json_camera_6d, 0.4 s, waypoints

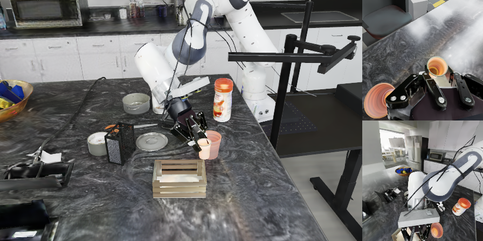R 63 74 948, 53 85 -5, -63 35 -69, 41. Camera 685, -1 -86 -51
{"arm": {"position": [0.063, 0.074, 0.948], "rotation": [0.568, -0.395, -0.722, -0.631, 0.353, -0.691], "gripper": 0.041}}

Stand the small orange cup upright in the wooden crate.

{"arm": {"position": [0.045, 0.099, 0.938], "rotation": [0.598, -0.405, -0.692, -0.543, 0.430, -0.721], "gripper": 0.040}}
